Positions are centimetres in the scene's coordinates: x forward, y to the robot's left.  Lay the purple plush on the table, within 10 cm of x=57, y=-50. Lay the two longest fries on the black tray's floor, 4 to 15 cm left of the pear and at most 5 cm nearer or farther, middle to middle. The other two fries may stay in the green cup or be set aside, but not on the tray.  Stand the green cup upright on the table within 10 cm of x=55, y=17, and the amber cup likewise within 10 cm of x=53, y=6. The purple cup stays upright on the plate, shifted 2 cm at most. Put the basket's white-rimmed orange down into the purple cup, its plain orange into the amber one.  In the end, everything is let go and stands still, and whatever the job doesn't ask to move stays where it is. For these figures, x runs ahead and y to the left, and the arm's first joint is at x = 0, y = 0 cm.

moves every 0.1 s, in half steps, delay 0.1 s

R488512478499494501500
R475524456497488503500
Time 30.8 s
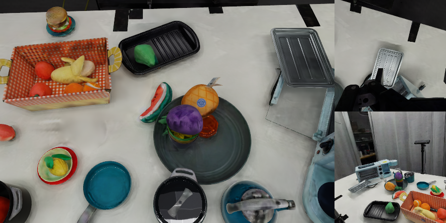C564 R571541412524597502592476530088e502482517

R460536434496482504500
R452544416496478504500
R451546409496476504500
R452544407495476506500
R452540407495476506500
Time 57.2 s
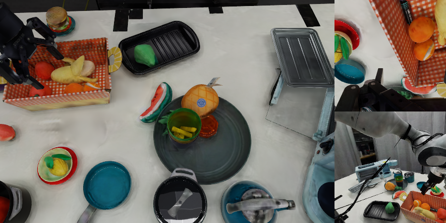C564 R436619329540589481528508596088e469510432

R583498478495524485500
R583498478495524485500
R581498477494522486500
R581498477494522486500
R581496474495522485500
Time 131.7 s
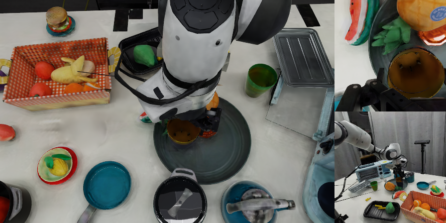C564 R508633302499600500597501475077e516521413

R501500501501500499460
R501500501501500499460
R501500501501500499460
R501500501
R500500500
hold
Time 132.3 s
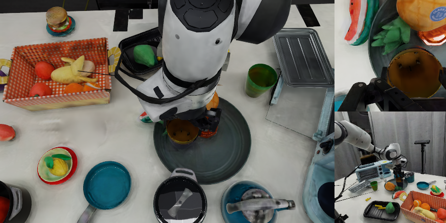C564 R508633302500600500597500475077e516520413

hold
R500482503
R500462506
R500436506
R500416508
R500392511
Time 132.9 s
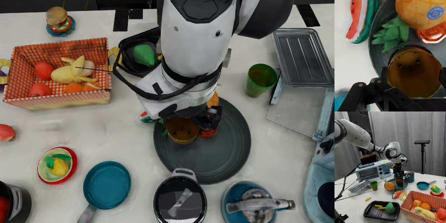C564 R508627302501600499597499475077e516518415

R499376513
R498366511
R496362510
R495402509
R492444506502500507490
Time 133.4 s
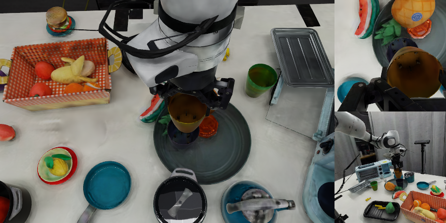C564 R510604303503600499597497475077e516510420

R489484503502500507490
R489504500503500508490
R487508502503500508490
R489506500503500508490
R491506498502500507490
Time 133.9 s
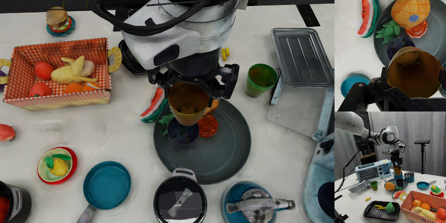C564 R509601304502600500597498476077e515507421

R494504497
R497502494
R500500494
R500498494
R500498494
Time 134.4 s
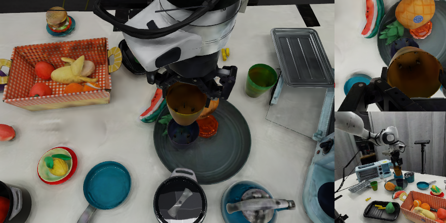C564 R508602304500600500597500476077e515508421

R500498494
hold
hold
hold
hold
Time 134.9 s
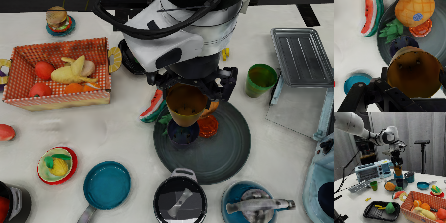C564 R508602303500600500597500476077e516508421

R514500526500496500490
R528502550500492500490
R542502576501488499490
R549498594499486499490
R553494605497484497490
R552492612494482497490
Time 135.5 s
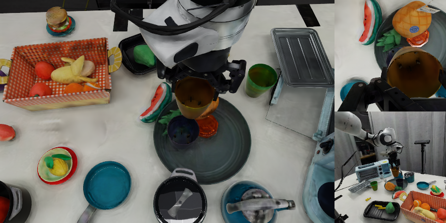C564 R514603311499600502598502480077e518503426

R550492617496482496490
R552494618496480496490
R552496618496480496490
R552496618493480496490
R550498617493480496490
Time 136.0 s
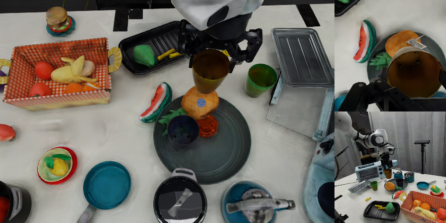C564 R523603327498600503599502488077e519493437

R550498617493480496490
R549510613493478496490
R547522608493478496490
R539546593493482496490
R532564581493486496490
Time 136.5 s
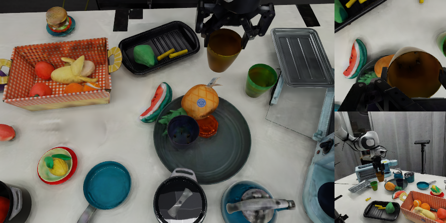C564 R532607343499600503600502497077e519487446

R521578560493490496490
R513588545494494497490
R508592529494494497490
R508592521494496497490
R508572512496496496490
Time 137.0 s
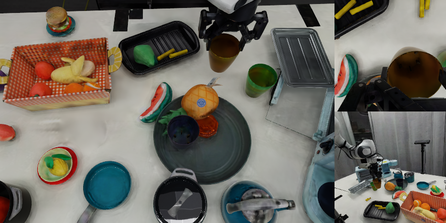C564 R534622350498600503600502500077e520487445

R509564511494496495490
R510552507494498495490
R510546507494498495490
R509540508495498493490
R509534508495498493490
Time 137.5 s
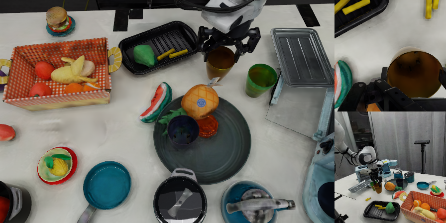C564 R534632351497600503600503501077e522491440

R509528508494498492490
R509524505494498492490
R510522507494498492490
R509522508495498493490
R509522508495498493490
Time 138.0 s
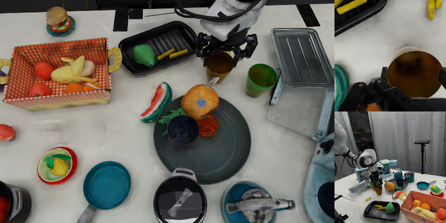C564 R534636351497600502600503500077e523493437

R507518507495498493490
R507512507495498493490
R507506504495498493490
R507502504494498492514
R509502502494498492512
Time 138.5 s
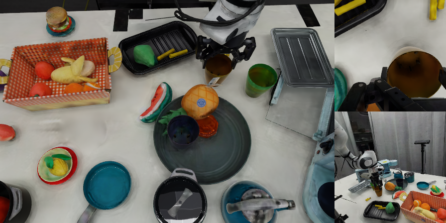C564 R534639351497600503600503500077e523494436

R509502505494496492512
R506502508497496494506
R502500510
R502498507
R500494506
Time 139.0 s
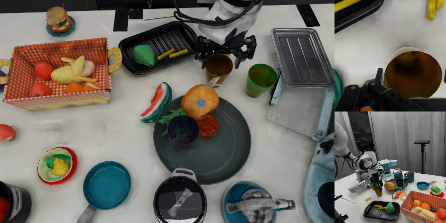C564 R535640351500600501600500502088e523494436

R502492504
R500492503
R500492503
R500494503
hold
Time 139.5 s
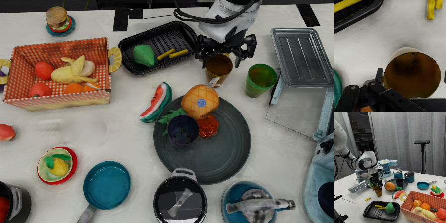C564 R535639351500600500600500502088e522494436

hold
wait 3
R500474500
R500446500
R492422500
R485406502
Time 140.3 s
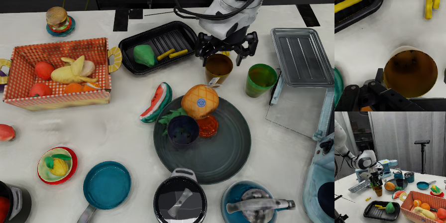C564 R536634351501600500600499502088e521492439

R457414499503500500500
R433428499501498499500
R411454497503496497500
R401474496503496497500
R402488494504496496500
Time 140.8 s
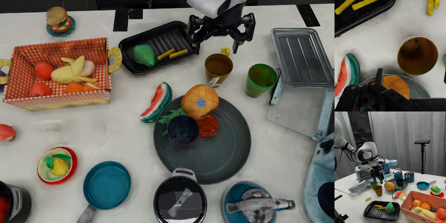C564 R525621349503600499600497503088e516487445

R406492493504496493500
R410494491504496493500
R412490487504496493500
R410488483504496493500
R411486478504496493500
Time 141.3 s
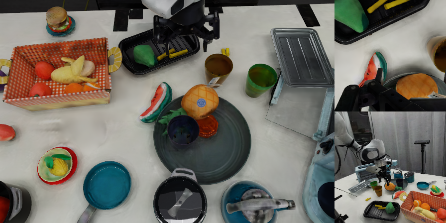C564 R507620348507600499600493505088e510486445

R411488476504496493500
R410492474504496493500
R410496471504494493476
R408500470504494493476
R407502469504496493479
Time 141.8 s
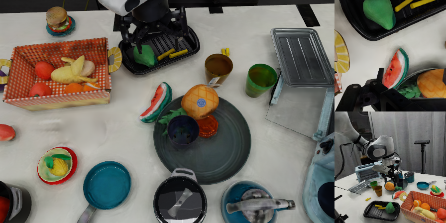C564 R491617347512599500599488507076e505487444

R407504469505496491488
R405504467505496491500
R405504467505496491500
R404504466504496493500
R404504466504496493500
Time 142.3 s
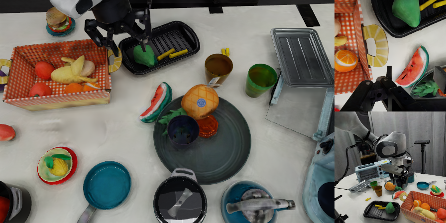C564 R474615344517599501598483509064e499490441

R404504466504494493500
R404506466504494493500
R404506466505494491500
R402508465505496491500
R401514466505496491500
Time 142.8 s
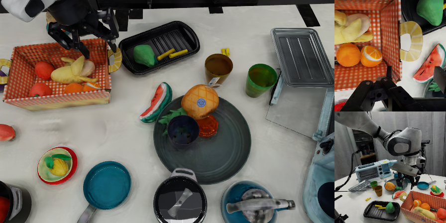C564 R457613342521598502597479512064e492495436

R399518465504496493500
R399526465504496493500
R399530465504496493500
R428528469504496496500
R434532472
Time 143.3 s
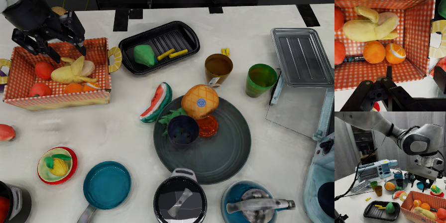C564 R440614339525597502596475513064e484502431

R442532471
R445532474
R455526478
R460526482
R465526482
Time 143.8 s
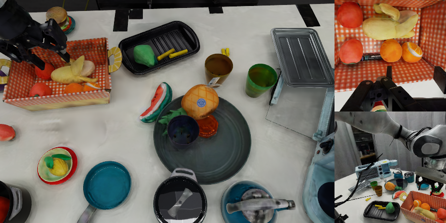C564 R432617337525597502596474514064e479508427

R467526483
R471526484
R472524486
R474524487
R474522487
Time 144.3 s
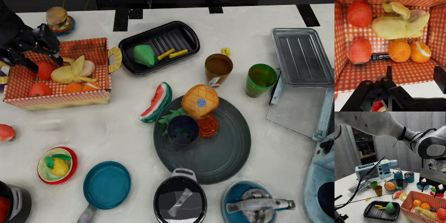C564 R428619336525597503596475514064e477512426

R475522488
R480520490
R487518491
R491516492
R494516492
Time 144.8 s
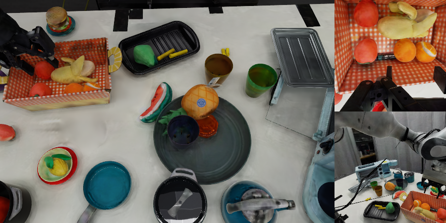C564 R425620335525597503596475514064e475514425

R494514492
R494514492
R494514492
R494510495
R496506496
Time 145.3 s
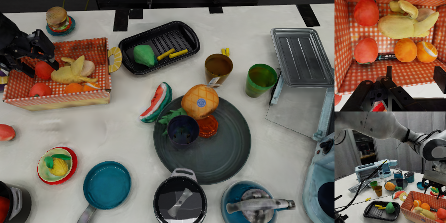C564 R425622334526596504595474515064e475516424

hold
R497496500
R500494503
R500496503
R503498503
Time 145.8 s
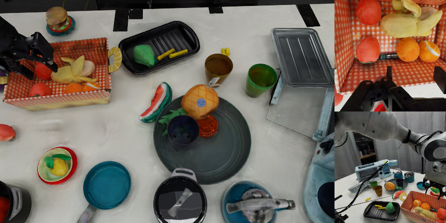C564 R424622334526597504595474515064e474518423

R503498503
R503498503
R503498503
R503498503
R503498503
R503498503
R503498503
R503498503
R503498503
R503498503
R503498503
R509522508
R516546512
R520568513
R520582508497498503500
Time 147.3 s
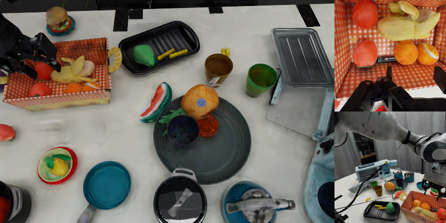C564 R427626336527596506595472513064e475518423

R511564500
R508564494494496503500
R505560488493496502500
R504560487493496502500
R499550486493496502500
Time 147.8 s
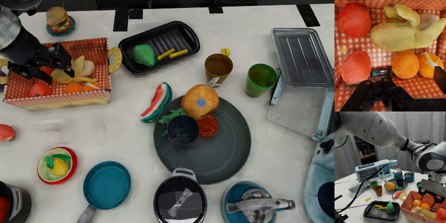C564 R430635338527596507595472513064e476519422

R498546485493496502500
R498542485492496503500
R498540482492496503500
R499538483492496503500
R499538483493496502500
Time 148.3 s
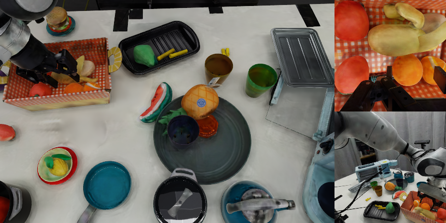C564 R431640339527596507595473512064e476520421

R498536485493496502500
R496538483493496502500
R494534483493496502500
R494528483492494503500
R492522482492494503500
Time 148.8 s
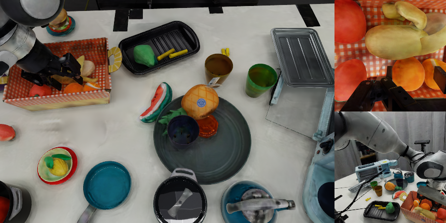C564 R432644339527596507595472512064e476521420

R492518482492494503500
R492518482493496502500
R494518483493496502500
R494516486494496500500
R494512489
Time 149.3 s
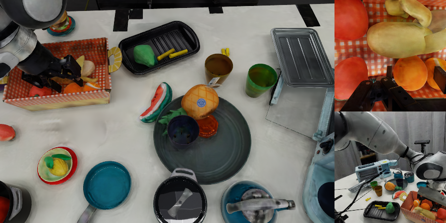C564 R432645338526596505595474514064e475522420

R494506492
R495500493
R495498493
R497496494
hold
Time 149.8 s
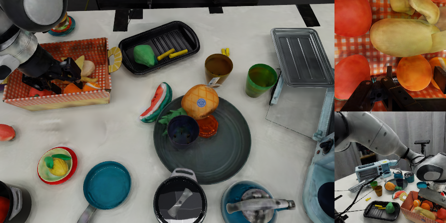C564 R431646337526597504595474515064e475523420

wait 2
R503500503
R502500504
R502498504
R502498504
R502498504
R502498504
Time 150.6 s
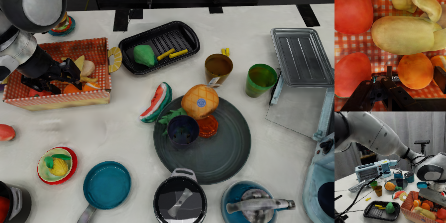C564 R431646336526596504595474515064e475524420

hold
hold
hold
hold
R500498500501500501460
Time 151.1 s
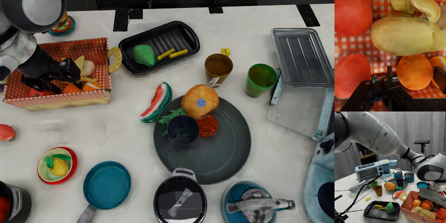C564 R431646336526596504595473515064e475524420

R500498500500500503460
R500498500500500503460
R501500501500500503460
R501500501500500503460
R501500501501500501460
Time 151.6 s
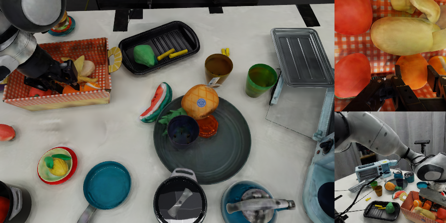C564 R431646336526596504595473515042e475524420

R500500503501502501460
R499500501500502503460
hold
hold
hold
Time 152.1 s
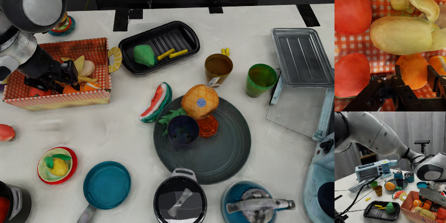C564 R432646336526596504595474515042e475523420

hold
R493474502
R486450501
R480422501
R479404502
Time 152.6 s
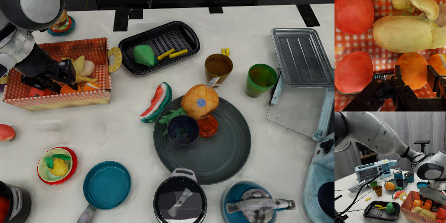C564 R429642335524597503596475514042e475521420

R483394506
R486392506504498496490
R492394506504498496490
R495396506504498496490
R496428507504498496490
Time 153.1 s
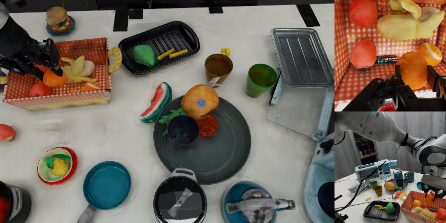C564 R427623335525597502596475514042e476515424

R499456507
R498482509506498497490
R498496509504498498490
R497500506
R497500506
